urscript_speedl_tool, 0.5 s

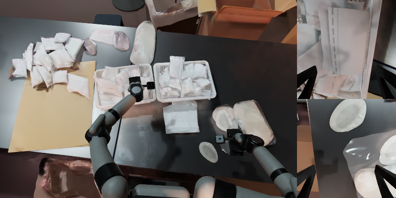R 447 1088 268, -2 100 -1, 5 1 100, 89. L -74 1090 605, -5 94 32, 13 33 -94, 89. Camera 1309, 0 89 45, 100 0 0

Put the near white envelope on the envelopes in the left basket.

speedl(in_tool([0.000, 0.000, 0.000, 0.00, 0.00, 0.00]), a=5) # right
rq_move(2) # right
speedl(in_tool([-0.003, 0.011, -0.009, 0.00, 0.00, 0.00]), a=5) # left
rq_move(0) # left
